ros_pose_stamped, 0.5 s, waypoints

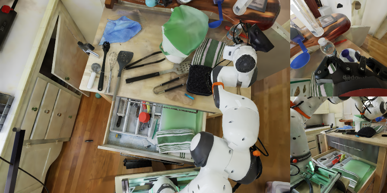R 784 -504 141, 61 -51 -61, -75 -61 -25, 74. Camera 342 88 914, 23 -2 -97, -9 -100 0
pose: {position: {x: 0.7841, y: -0.5039, z: 0.1406}, orientation: {x: 0.785, y: -0.435, z: 0.434, w: 0.082}}
gripper: {position: 0.0745}

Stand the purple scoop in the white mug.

pose: {position: {x: 0.7280, y: -0.4760, z: 0.2190}, orientation: {x: 0.787, y: -0.435, z: 0.430, w: 0.080}}
gripper: {position: 0.0876}
